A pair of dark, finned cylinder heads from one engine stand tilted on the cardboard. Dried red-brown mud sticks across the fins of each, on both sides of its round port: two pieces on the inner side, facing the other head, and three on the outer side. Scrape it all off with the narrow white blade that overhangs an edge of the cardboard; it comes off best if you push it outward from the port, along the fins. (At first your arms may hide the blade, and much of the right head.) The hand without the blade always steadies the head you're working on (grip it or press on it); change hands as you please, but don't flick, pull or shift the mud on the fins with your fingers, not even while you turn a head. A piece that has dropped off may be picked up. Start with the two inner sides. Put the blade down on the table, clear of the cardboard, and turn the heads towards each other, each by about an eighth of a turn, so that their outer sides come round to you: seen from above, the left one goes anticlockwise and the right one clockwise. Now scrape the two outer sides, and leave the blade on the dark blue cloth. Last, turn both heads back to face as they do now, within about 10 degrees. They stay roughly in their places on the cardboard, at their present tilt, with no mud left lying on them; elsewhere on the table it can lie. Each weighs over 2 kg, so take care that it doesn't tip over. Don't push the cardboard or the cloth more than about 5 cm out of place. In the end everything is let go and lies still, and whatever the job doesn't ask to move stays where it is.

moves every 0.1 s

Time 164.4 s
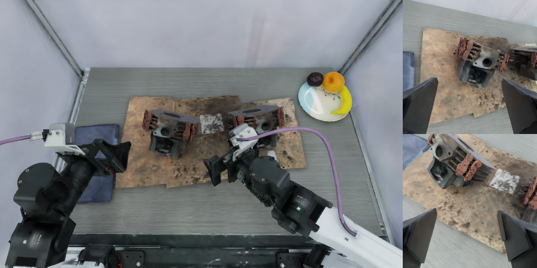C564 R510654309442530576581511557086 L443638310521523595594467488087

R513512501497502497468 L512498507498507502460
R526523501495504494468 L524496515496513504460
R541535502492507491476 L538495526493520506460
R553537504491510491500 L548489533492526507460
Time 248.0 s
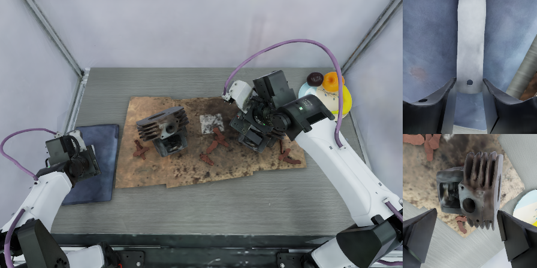C564 R542659337477583551555469577086 L402705314481586547593500537032

R536487498501496490500 L495513501502498503490
R520495498500497494500 L495510500501498502490
R510499498500498496500 L496509499
R507499497 L496510497500499502523
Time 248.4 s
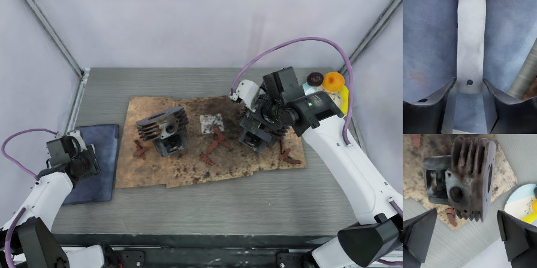C564 R547659338480584550551466579086 L402705315481585548593500537032

R506499496 L496509497500499502523
R506499496 L496509497500499502522
R506499496 L498507497
R506499496 L499504498
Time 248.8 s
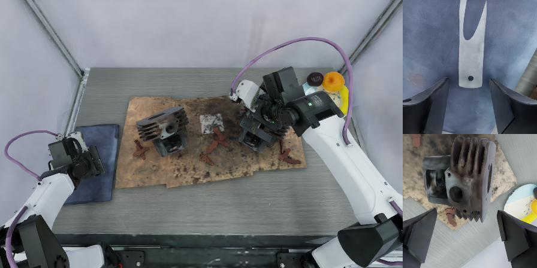C564 R547659338480584550551465579086 L402707314479585549593501538054

R506499496 L499502498
R506499496
R505499496 L500501498
R504499496
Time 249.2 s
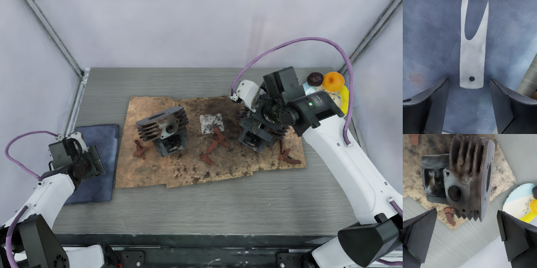C564 R548659338481584550551465579086 L401708314479585549592501538054

R503499496
R502499496
R501499497
R501498498
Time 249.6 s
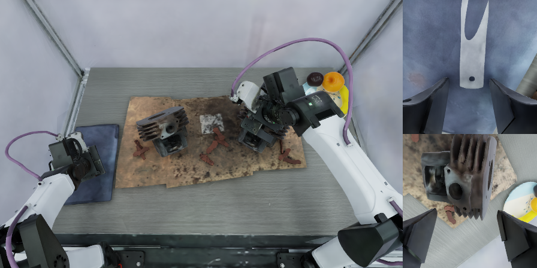C564 R548659337481585549550465579086 L401708314479585549592501538054

R501498499
R500497499
R500497500
hold
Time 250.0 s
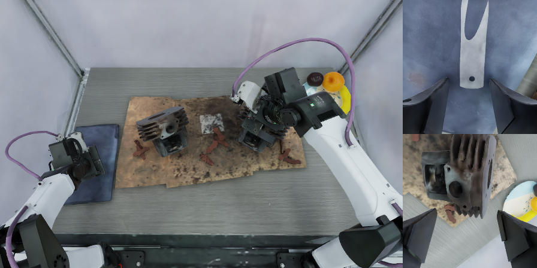C564 R548658337481585550551465579086 L401708314479585549592501538054

hold
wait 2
R495511509501500501500 L502488497498500499500
R492521517 L503477494497500499500
R492528521 L506463494498503500500
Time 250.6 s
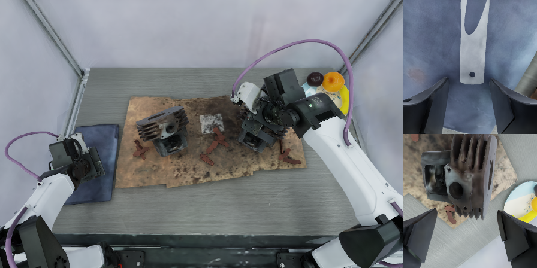C564 R548660337481585550551465579086 L402707312480587546593502538054

R492530524 L508450498500506502500
R490529522503500500500 L511441504504510505533
R487527518504501500500 L516441505505514507533
R487520514505501500500 L514456502503512505524
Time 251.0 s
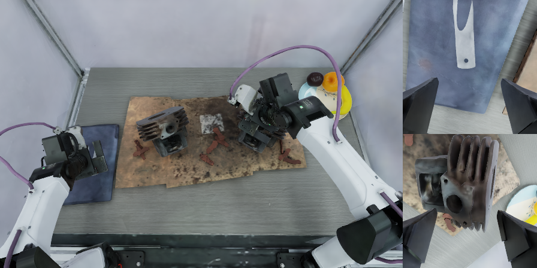C564 R548667341482584550551464578086 L406693312481584550596504529086

R489511514512501497500 L517460501503514506500
R489504514519500494500 L520460501504516507500
R489500512518500495500 L518465503504514506500
R491493513522499493500 L522460506506517507500
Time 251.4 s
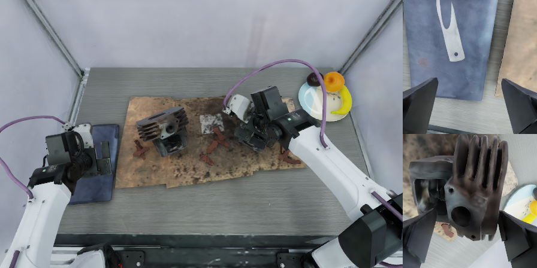C564 R547673341488581557548454575086 L413686311485583554599509514087

R493488517525499492500 L523458507506518508500
R496493515523499490492 L529457508504522509500
R498495513520498490492 L533454509504524509500
R497494514515499494460 L532456509504524509500
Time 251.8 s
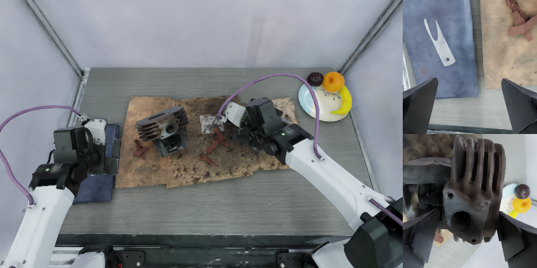C564 R548674343495573569541439568075 L422677313492581559598515492087

R496495510509499497460 L531460508502524509500
R493494506507499499460 L533465508500524509500
R490495502506498500460 L534467510499524509500
R488494501508498500460 L535470512498524509500
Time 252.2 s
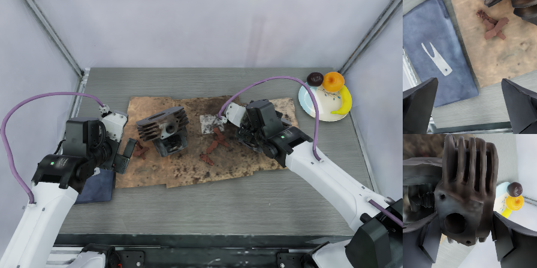C564 R549673344497570571540435565063 L432669315501580560593522470087

R486494500509497499460 L535473511497524509500
R482495499508492499490 L536473511497524510500
R477495498508486500490 L537472512498524510500
R477496498507479501490 L538473513498524510500
